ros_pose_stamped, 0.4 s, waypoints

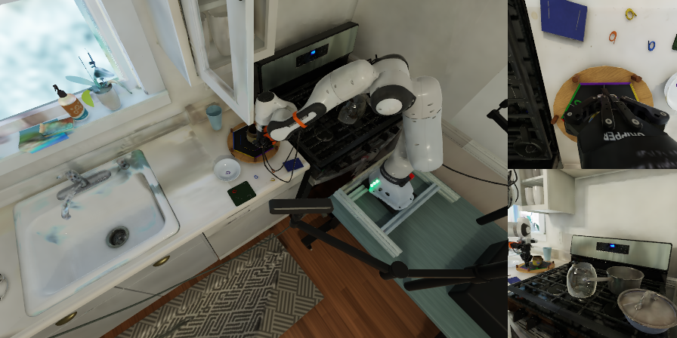R 417 -476 52, -1 1 -100, 100 0 -1, 1. Camera 867 132 1056, -28 -44 -85, -84 54 0
pose: {position: {x: 0.4168, y: -0.4760, z: 0.0523}, orientation: {x: -0.707, y: -0.707, z: 0.001, w: 0.005}}
gripper: {position: 0.0010}

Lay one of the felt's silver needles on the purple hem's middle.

pose: {position: {x: 0.4194, y: -0.4792, z: 0.0414}, orientation: {x: -0.704, y: -0.710, z: -0.001, w: 0.004}}
gripper: {position: 0.0160}
